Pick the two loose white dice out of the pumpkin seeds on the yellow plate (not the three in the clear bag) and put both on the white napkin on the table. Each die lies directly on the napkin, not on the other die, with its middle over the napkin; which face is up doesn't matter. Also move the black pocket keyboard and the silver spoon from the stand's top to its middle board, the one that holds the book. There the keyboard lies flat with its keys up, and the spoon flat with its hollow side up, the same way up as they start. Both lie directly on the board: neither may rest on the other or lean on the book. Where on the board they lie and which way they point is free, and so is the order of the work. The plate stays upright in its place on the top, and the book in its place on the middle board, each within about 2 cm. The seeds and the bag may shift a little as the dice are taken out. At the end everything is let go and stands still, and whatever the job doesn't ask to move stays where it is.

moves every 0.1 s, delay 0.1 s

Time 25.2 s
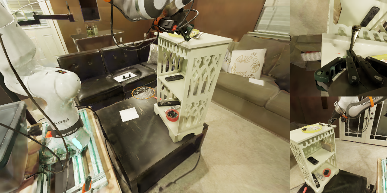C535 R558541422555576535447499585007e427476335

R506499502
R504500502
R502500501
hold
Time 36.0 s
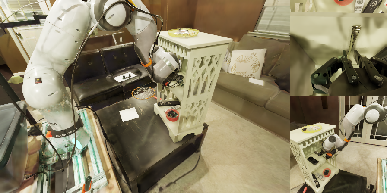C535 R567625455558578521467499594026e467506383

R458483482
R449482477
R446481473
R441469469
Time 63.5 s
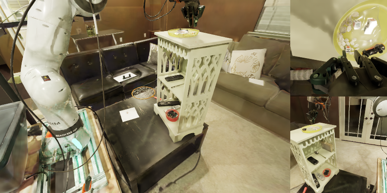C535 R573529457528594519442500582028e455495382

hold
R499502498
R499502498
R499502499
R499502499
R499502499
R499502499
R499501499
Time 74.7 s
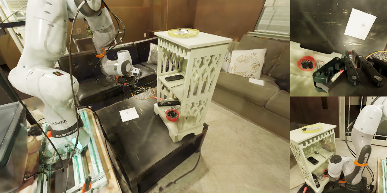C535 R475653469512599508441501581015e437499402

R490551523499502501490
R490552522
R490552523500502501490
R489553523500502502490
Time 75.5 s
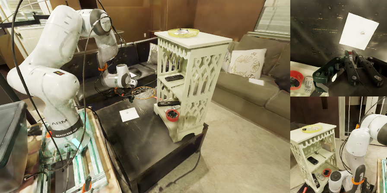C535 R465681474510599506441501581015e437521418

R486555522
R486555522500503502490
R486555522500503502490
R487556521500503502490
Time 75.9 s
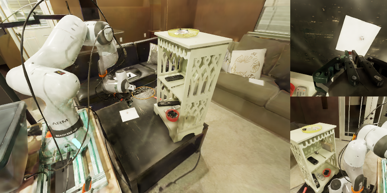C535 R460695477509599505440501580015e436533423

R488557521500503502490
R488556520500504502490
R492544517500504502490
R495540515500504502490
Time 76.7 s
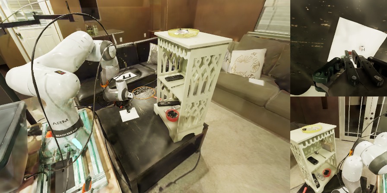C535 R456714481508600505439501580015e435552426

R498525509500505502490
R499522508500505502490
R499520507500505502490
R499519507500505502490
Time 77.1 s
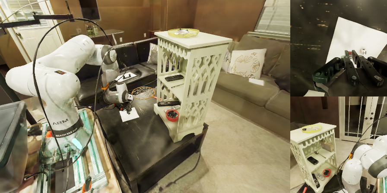C535 R456718481508600505439501580015e435557426

R499518506500505502490
R499518506499505502490
R499515506499505502514
R499512505499505502513
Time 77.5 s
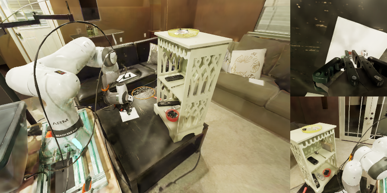C535 R456721482509599506439501580015e435559426

R499510505499505502513
R499509504499505502500
R499508504499505502500
R499508503499505502500
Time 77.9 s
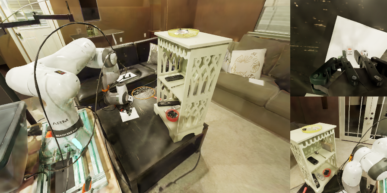C535 R456722482509599506440501580028e435561426

R499507503499504502500
R499506502
R500503501
hold
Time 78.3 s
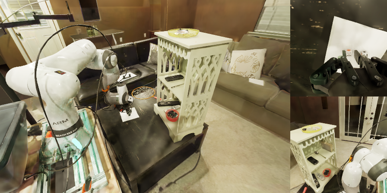C535 R455724483507600505443500582028e435562426

hold
hold
hold
hold
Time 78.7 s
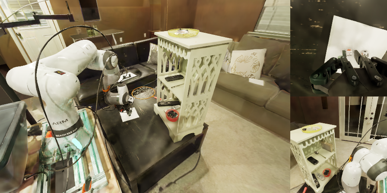C535 R456724483507600505443500582028e436563426

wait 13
R500488499
R500477499
R500463500
R500452499
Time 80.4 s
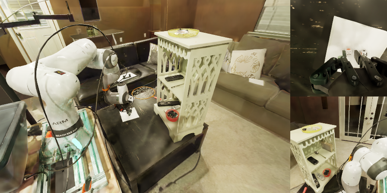C535 R456720483507600505443500582028e436558426

R499453498
R498457496
R497472494
R497485494
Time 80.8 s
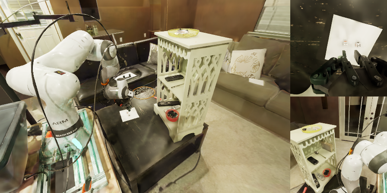C535 R456708484507600505443499582028e436548426

R497494495
R498499497
hold
hold
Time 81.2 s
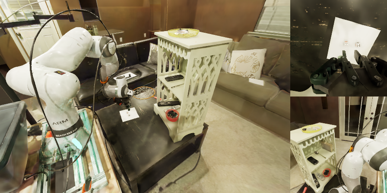C535 R456706482507600504443500582028e436545425

R499500502
R500500502
R500500502
R501500502
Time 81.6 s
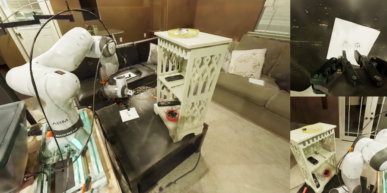C535 R455706482507600504442500582028e436545425

R501500502
hold
hold
hold
hold
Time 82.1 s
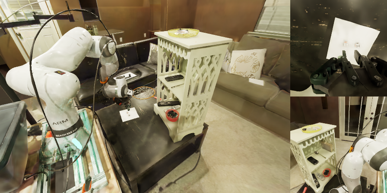C535 R455706482507600504443500582028e436545425

hold
hold
hold
hold
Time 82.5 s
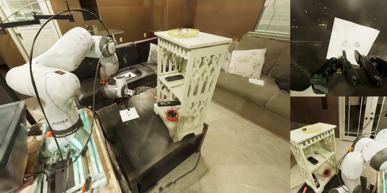C535 R455706483507600505443500582028e436545425

hold
hold
hold
hold
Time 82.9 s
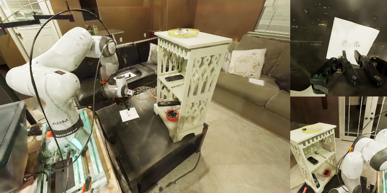C535 R455706483507600505443500582028e436545425

hold
hold
hold
hold
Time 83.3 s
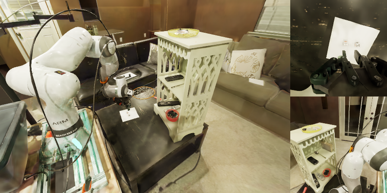C535 R456706483507600505443500582028e436545426

done
